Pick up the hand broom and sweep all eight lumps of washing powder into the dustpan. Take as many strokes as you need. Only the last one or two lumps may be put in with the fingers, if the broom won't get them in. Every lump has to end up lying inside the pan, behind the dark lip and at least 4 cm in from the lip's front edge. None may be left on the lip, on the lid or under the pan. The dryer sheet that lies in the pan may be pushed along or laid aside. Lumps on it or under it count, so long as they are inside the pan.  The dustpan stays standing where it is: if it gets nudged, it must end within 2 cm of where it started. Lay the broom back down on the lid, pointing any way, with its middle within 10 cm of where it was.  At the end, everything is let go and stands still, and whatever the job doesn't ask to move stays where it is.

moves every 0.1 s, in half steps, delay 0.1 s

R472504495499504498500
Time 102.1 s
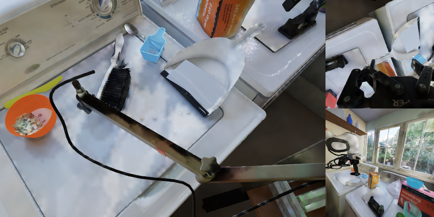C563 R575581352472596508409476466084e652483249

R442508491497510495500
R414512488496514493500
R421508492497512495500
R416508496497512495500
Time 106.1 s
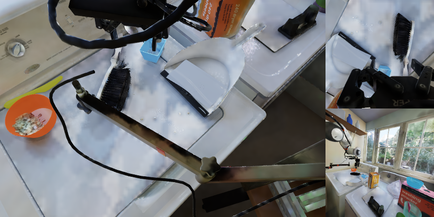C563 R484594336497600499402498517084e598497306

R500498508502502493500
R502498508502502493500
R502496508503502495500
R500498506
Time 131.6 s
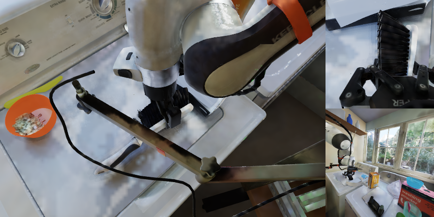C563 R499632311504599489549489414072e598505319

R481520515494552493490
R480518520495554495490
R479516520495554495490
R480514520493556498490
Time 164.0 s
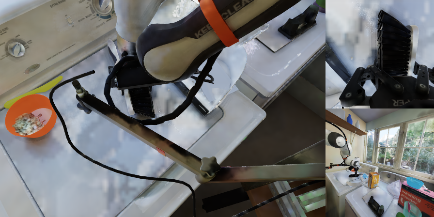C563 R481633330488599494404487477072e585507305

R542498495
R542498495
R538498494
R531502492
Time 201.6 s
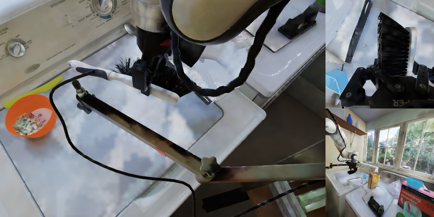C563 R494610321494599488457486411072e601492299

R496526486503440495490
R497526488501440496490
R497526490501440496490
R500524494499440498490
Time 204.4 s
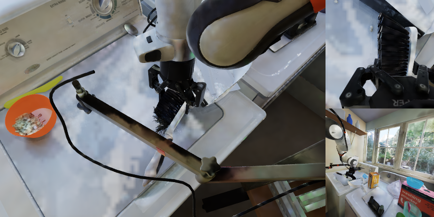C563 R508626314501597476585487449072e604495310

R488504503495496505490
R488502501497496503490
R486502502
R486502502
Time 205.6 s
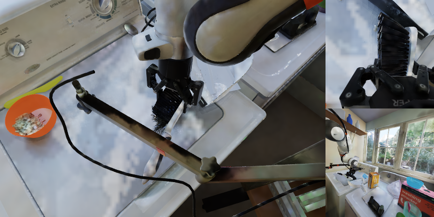C563 R507627315499596474586487451072e603497312

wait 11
R504502499
R502504499
R502508499
R502510499
R502512499
R502516499
R502518499
R500518500
R498520501
R496520501
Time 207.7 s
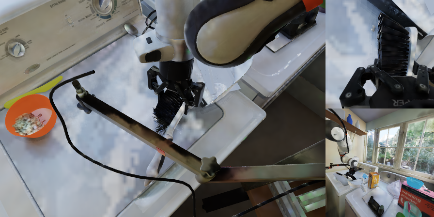C563 R507628314500596473587486452072e603497312

R496522501
R496522501
R494520502
R492518502
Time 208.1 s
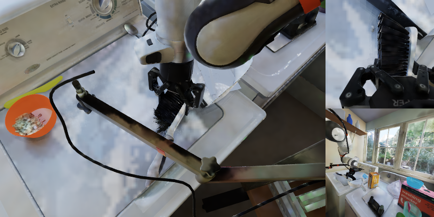C563 R508629314501596473587486452072e603497312

R492516502
R492514502
R490514503
R492512502
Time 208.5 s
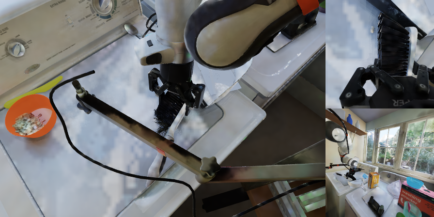C563 R508630314501596473587486452072e603498313

R500500500500500500490
R500500500
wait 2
R492500502
R485500506500496500490
R479498508
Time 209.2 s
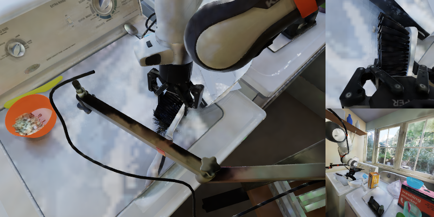C563 R507630314500597474587487452072e602498313

R473498507498494501490
R477498506498494501490
R479498506498482499490
R480496503498470499490
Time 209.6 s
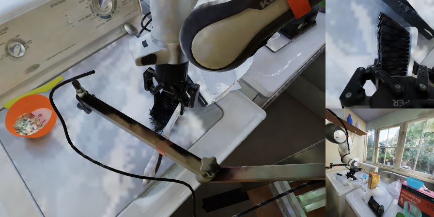C563 R505630315500597475588488454072e601499313

R484496502497470497490
R482496503497464497490
R480494503497460497490
R482494503495466497490
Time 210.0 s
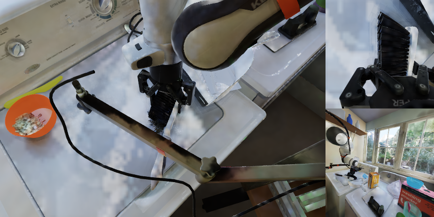C563 R503630315503597476593488466072e599501315

R486494502495476497490
R492494502495486497490
R496494501495490497490
R500494500496492499490
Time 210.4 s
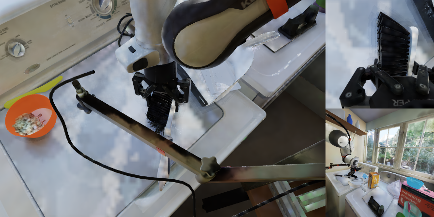C563 R501630316506597476596488475072e597503316

R500494500498494499490
R500494500
R500496500
R499496498
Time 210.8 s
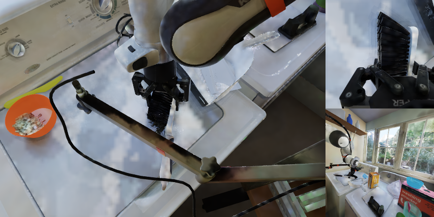C563 R501630316507597475597487478072e597504316

R498496499
R499496498
R499496498
hold
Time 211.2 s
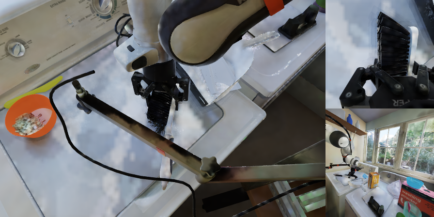C563 R501630316507597475597487479072e597504316

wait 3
R506480498
R510460497
R508452500503514497490
R505450505507528496490
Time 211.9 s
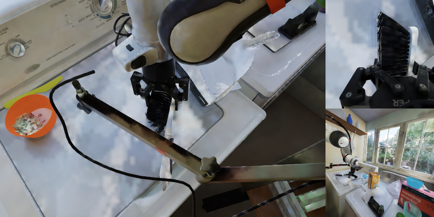C563 R500628315507597475597487479072e597504316

R500456506513542494490
R498462507515550494490
R497468505517554493490
R496472507519556493490
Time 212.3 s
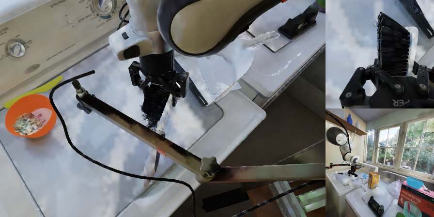C563 R499622317506598479591486462072e598501313

R494472508519558495490
R490472511521558494490
R487472514522558496490
R486474518522556496490
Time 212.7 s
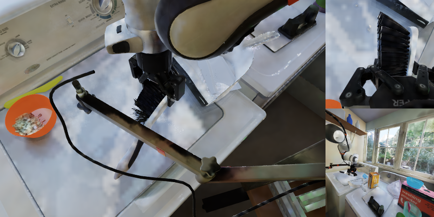C563 R497619317506599485577486438072e598498308

R485474523522556496490
R484474525520556497490
R483474529516558498490
R484474531512558497490
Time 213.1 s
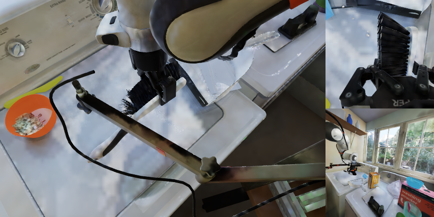C563 R495616319505599491557490419072e597497305

R486476533508558498490
R486476531505560497490
R484478527503560497490
R481478522501560498490
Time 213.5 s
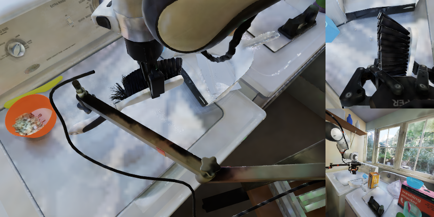C563 R492613323503600493532493406072e596497304

R479480520501560498490
R476482519499560498490
R476484519499560498490
R474486519499560498490
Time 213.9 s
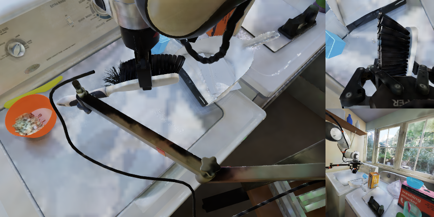C563 R489609327502600494505494400072e595498303

R474488519499562498490
R472488520498562501490
R472488520498560501490
R474488519498560499490
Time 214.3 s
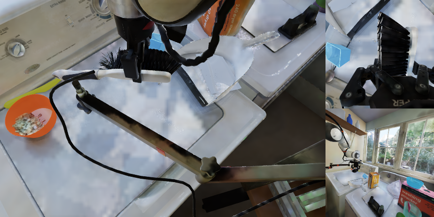C563 R486607330501600494476495403072e594498303

R474488519498560499490
R472490520498560499490
R472490520498558499490
R476494517498552499490
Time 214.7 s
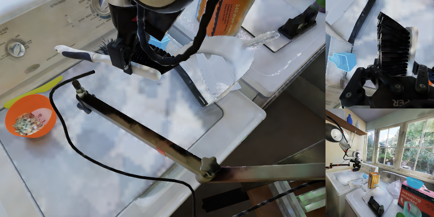C563 R483604334499600495451495413072e593499303

R479496514498546499490
R484500509498532499490
R486500508499530498490
R486498508499530498490
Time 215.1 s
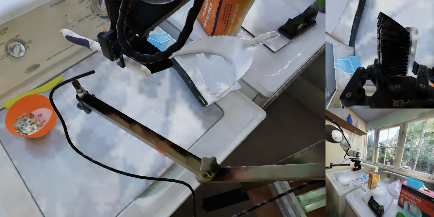C563 R481602336498600495435495424072e591500303

R484498510498534499490
R484498510498532499490
R488500507498524499490
R490504503498516499490
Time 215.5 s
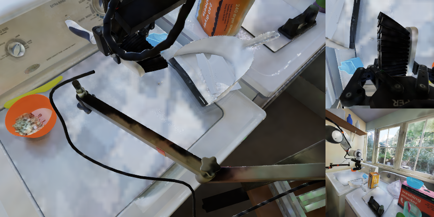C563 R480601338498600495426495433072e590501303

R492506500498510501490
R493506498498508501490
R496506499498508501490
R496506499498506501490
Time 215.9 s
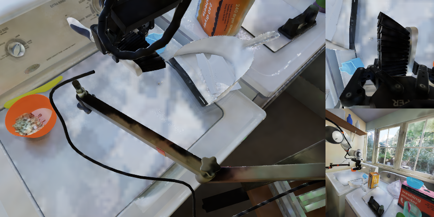C563 R479601338498600495423495436072e590502303

R496504501
R496502501
hold
hold
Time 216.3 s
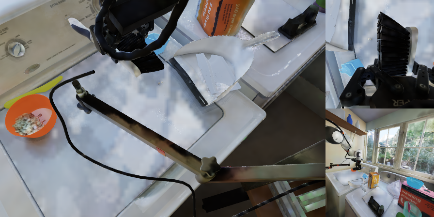C563 R479602338498600494422495438072e589502303

hold
hold
R518522499490502511490
R537544498481504522490
R558564501475506530490
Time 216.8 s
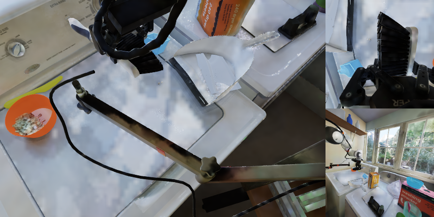C563 R478603337495600492421491439072e590502303

R580572503472504534490
R591568498473504536490
R589556493476504533490
R575534488486502525490
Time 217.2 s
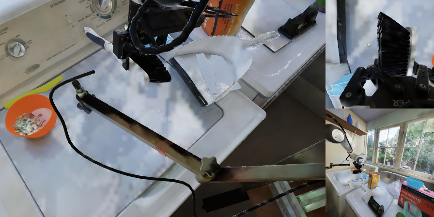C563 R484615339478594475421468447072e595501309

R564526485491500521490
R551518482493500519490
R545516484494498518490
R543516491496498516490
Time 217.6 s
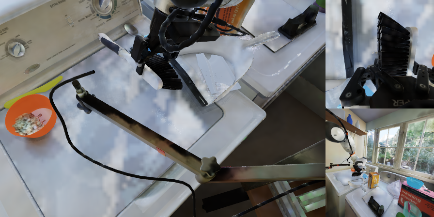C563 R491621338468589467424455453072e600500313

R536508495499498511490
R528508495502498508490
R521510494505498505490
R517512493505496505490
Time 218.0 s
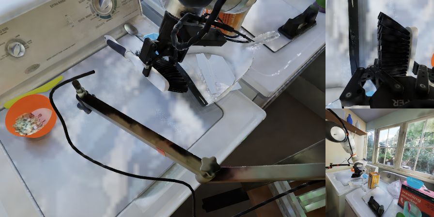C563 R494624338464586465425451455072e602500314

R515516494505496505490
R515518496505496505490
R514518498505498503490
R514512498505498503490
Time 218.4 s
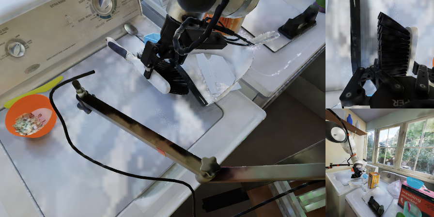C563 R495626338464587465426451455072e602500315

R512506499505498503490
R512502499505496503490
R512500499505496503490
R512500499505496503490
R512500499505496503490
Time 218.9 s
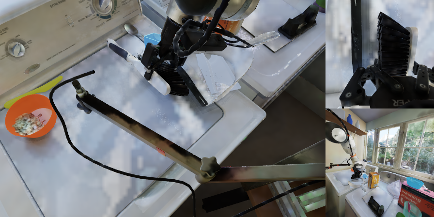C563 R495627338464587465426451455072e601500315

R512500499
R510498497
R508498498
R506496498
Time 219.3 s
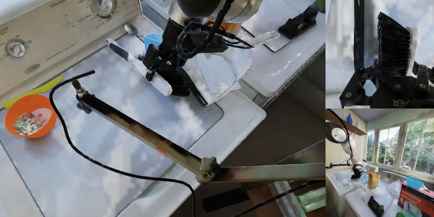C563 R496628338463587466427450453072e602500316

R504494499
R504494499
R502494501
hold
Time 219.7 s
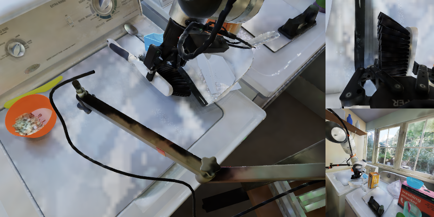C563 R497628338463587466427451453072e602500316

hold
hold
R502506499
R500510500
R500512500
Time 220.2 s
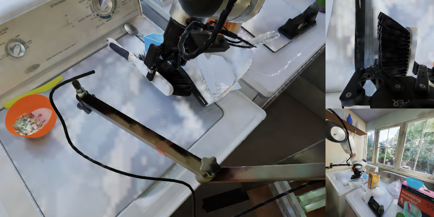C563 R497627338463587467427451452072e603499315

R499514502
R497516503
R497518505
R495520505
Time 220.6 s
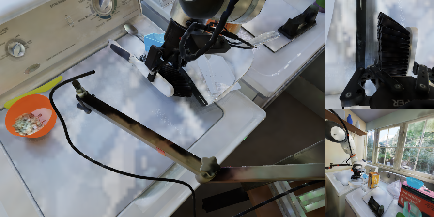C563 R497628337464587466427451452072e603499315

R495522505
R493524506
R491526506
R491524506
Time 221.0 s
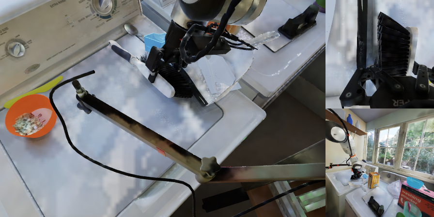C563 R498629337464587467427451453072e603500315

R491520506
R491520506
R491520506
R491520506
R500500500
hold
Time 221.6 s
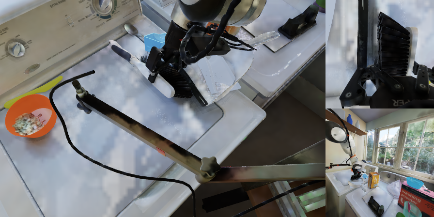C563 R498629337463587467427451452072e602500315

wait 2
R493500498
R486500495
R480500487
R472498481
R468498473
R467498470
R469498471
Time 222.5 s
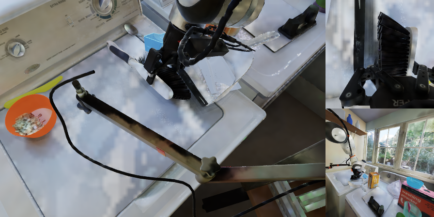C563 R496629336463587467428451451072e602500315

R476498480
R478498481
R478500481
R475500478498504499490
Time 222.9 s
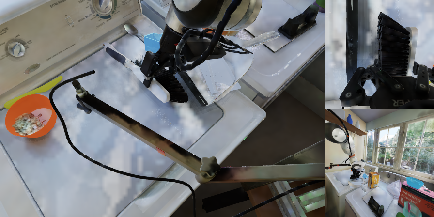C563 R494629334463587467428451451072e601500315

R475500476
R478500479498504499490
R481500482498504499490
R484502488498506499490
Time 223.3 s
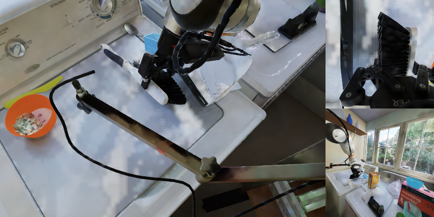C563 R493629332463587467428451451072e600500314

R487502489498506499490
R487502491
R492502492
R495502495
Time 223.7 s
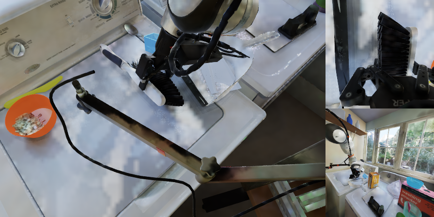C563 R491628331463587467427451452072e600501314

R499504498
R502504501
R502504501
R503482503
R502460506501502498490
R486458504505514486490
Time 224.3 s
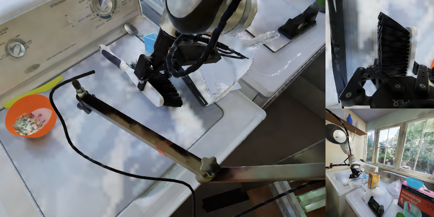C563 R491628330463587467427451453072e599501313

R474458503510524477490
R463460502514530469490
R458460499517532464490
R459460501517534464490
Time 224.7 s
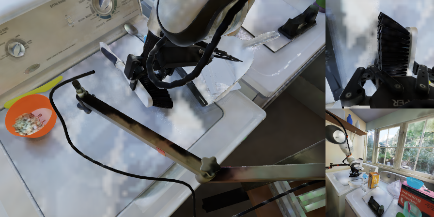C563 R485627330468591475417461461072e595501309

R459462509517536462490
R462466514515536465490
R466474520514532469490
R471480522512528474490
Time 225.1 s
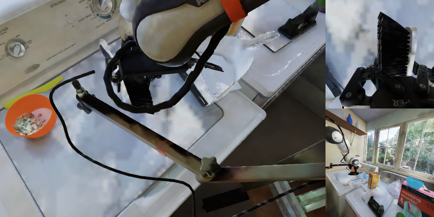C563 R478624327481597487406478475072e588503301

R482486526509518481490
R486486526507516481490
R490482525508514483490
R490480523508514483490
